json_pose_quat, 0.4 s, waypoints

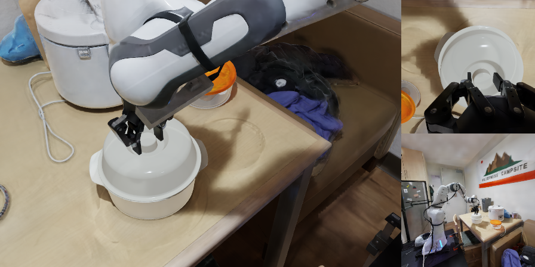R 611 193 142, 1 0 -100, -1 100 0, 49. Camera 121 508 758, 51 -47 -72, -68 -73 0
{"arm": {"position": [0.611, 0.193, 0.142], "rotation": [0.005, -0.004, 1.000, -0.002], "gripper": 0.049}}

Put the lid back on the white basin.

{"arm": {"position": [0.610, 0.192, 0.144], "rotation": [0.000, -0.004, 1.000, 0.000], "gripper": 0.050}}
